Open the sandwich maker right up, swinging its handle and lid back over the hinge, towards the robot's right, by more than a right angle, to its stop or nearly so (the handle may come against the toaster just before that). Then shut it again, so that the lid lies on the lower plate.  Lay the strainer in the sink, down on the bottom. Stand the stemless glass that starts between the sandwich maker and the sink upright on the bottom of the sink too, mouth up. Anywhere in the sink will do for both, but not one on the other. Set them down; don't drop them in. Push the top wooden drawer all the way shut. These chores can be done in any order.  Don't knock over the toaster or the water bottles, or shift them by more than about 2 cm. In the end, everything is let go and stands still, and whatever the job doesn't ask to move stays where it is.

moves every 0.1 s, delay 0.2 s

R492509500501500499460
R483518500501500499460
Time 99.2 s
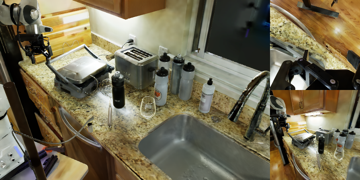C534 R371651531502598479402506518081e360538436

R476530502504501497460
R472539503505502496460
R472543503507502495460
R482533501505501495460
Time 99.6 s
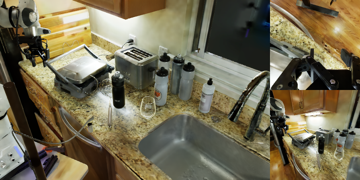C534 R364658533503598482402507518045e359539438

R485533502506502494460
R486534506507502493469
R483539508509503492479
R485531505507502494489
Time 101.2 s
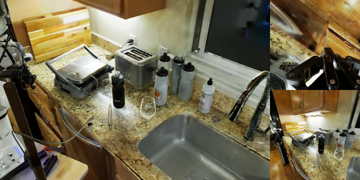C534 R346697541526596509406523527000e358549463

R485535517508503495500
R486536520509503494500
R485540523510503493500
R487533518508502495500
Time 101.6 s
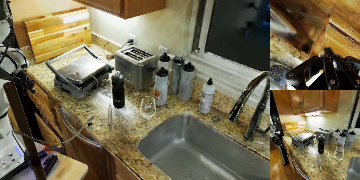C534 R342707545532593516409527531000e353556471

R487535519508502494500
R488536521509503493500
R488540524511503492500
R491532520508502493500
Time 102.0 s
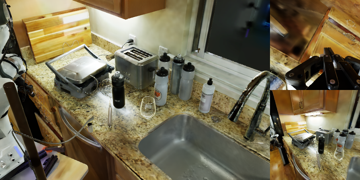C534 R337717548537590522410528534000e346564479

R491534521508502493500
R492535524509503493500
R492539527511503492500
R494532522509502493500
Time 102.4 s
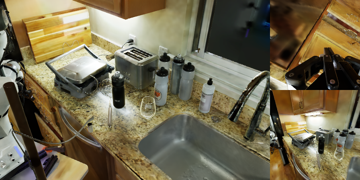C534 R333727553542587527413531538000e339574484

R498533525508502494500
R502534530508501494500
R505536535509501494500
R514529537507501495500
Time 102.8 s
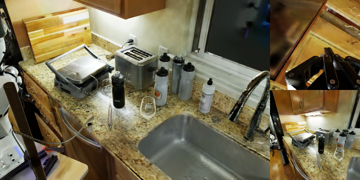C534 R331738559548582532416533542000e333585489

R520521535505501496500
R525511533503500497500
R525504530503500498500
R522502525
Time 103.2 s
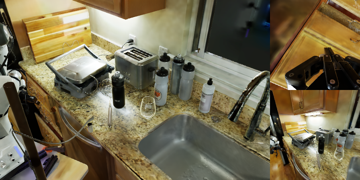C534 R336745567551579535417533545000e332593492

R517501519
R517501519
R516501518
R515502517499497499500
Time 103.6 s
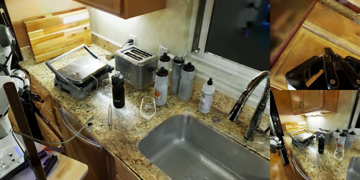C534 R340745571552578535418533547000e334596493

R515502516499497499500
R515502516
R515502516
R515502515
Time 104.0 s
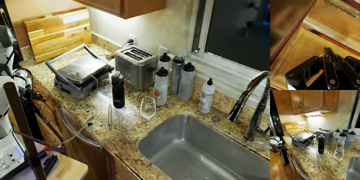C534 R342745573552578535418533547000e335597494

R513502513
R511501511
R509501509
R507501508
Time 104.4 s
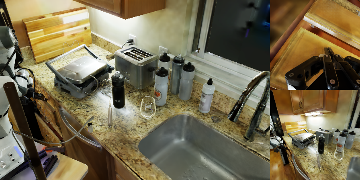C534 R344745575552578535418533547000e336597495

R507501507
R507501507
R507501507
R506500506
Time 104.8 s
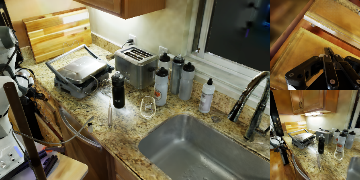C534 R344746575551578535417533545000e336598495

R506499505
R506499505
R506499505
R507499505
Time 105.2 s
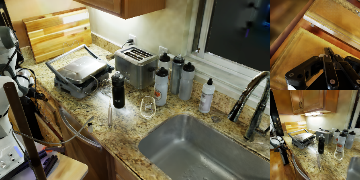C534 R344746576551579535417533544000e337598495

R507499505
R507499505
R507499505
R507499505
R499496498501500499540
R491493490501500499540
R479480477499501499540
R469467464498502498540
R468448456496504497540
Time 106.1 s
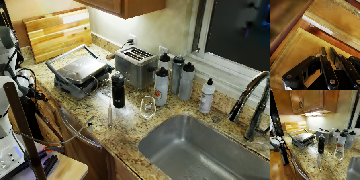C534 R342745575550579536416533543025e336595494

R472432451493506496536
R482441457494505496527
R495435462492505496517
R506432464490505496508
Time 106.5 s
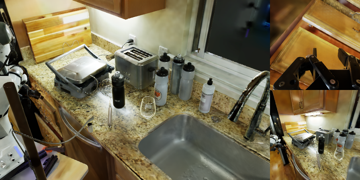C534 R334734571552579533418535545058e335588491

R515427469487506496500
R519422472487507496500
R523421476486507496500
R525423477486507496500
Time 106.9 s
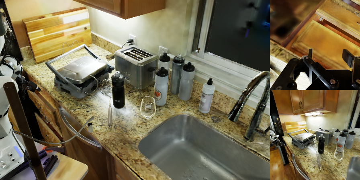C534 R339713570558578523423544546066e338574484

R526427479485507496500
R526431481485507496500
R526434486485507496500
R525436491485508496500
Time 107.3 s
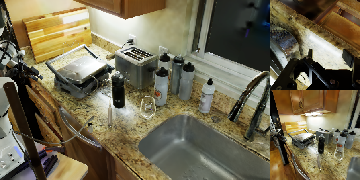C534 R348693570562577511427552545066e343566479

R523437495485508495500
R521438499485508496500
R518439502485508496500
R516439505485508496500
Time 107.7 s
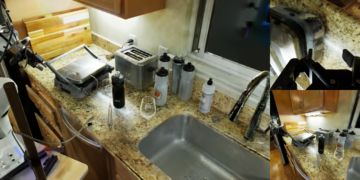C534 R360674572568574497434562543066e347562477

R518442508485508496500
R520448510485509497500
R524475503488507498500
R526500497491506500500
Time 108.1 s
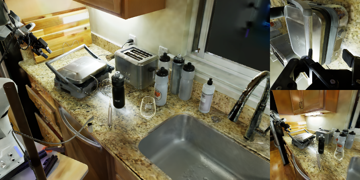C534 R371653576571568484442571540066e348563479

R525517490493504500500
R513518487494503500500
R506518487496502501500
R501516488
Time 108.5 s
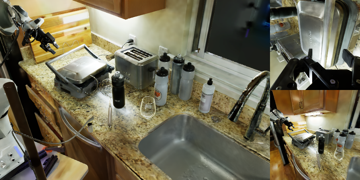C534 R383653577572565475445575538066e351567482

R500515488
R500515487
R499514486
R498512486
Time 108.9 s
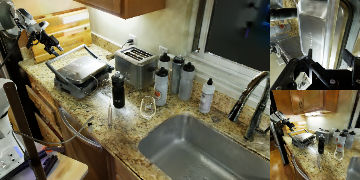C534 R387657576571565474445575538066e352568483

R496511486
R496510486
R496509486
R496508486
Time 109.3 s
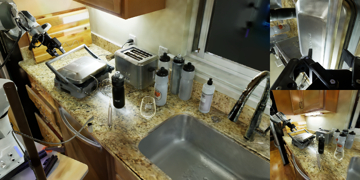C534 R389659576571566474445575537066e353568484

R494506487
R492504488
R490502489
R489501489
